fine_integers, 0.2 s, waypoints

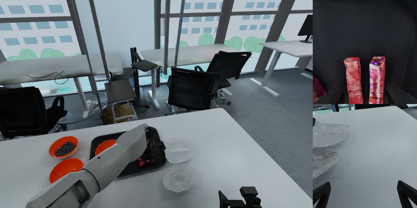R 441 -235 139, 92 1 -38, 0 -100 -3, 89. L 679 113 17, -1 0 -100, -96 -27 1, 47. Base. Camera 154 58 775, 81 0 -58, 0 -100 0
44074,-23516,13907,-25941,198,-17298,8893,67939,11306,1721,25010,-18911,-54,4743,0,0,0

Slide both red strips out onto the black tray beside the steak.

44074,-23516,13906,-25925,201,-17331,8893,67652,11513,3336,24968,-18876,-260,4754,-1,0,-2
